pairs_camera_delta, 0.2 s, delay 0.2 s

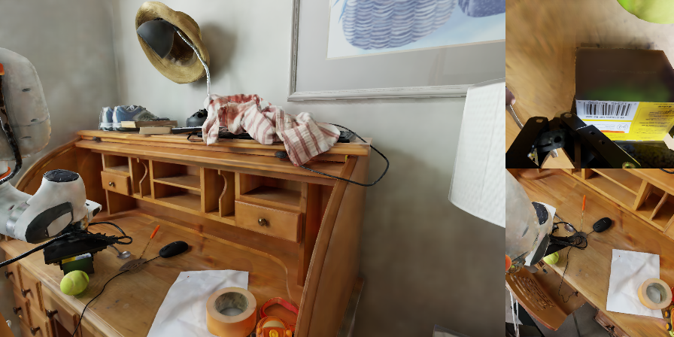R -555 298 788, -25 82 51, -81 11 -57, 75. Camera 478, 0 -98 -20

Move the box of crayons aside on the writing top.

position x=-2 y=-1 z=+5 rotation rx=+1.7 ry=-0.3 rz=-0.2 grip=-39
